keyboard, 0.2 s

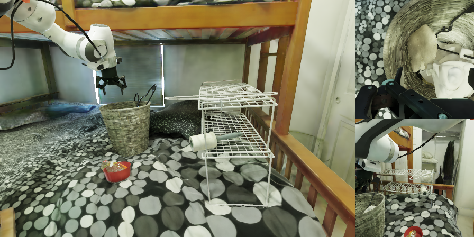R -342 187 1020, -4 92 39, 99 0 11, 89. Camera 505, 0 30 95, 100 0 0

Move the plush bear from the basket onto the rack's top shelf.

> d2 f1 s5 k1 q3 l1 x1
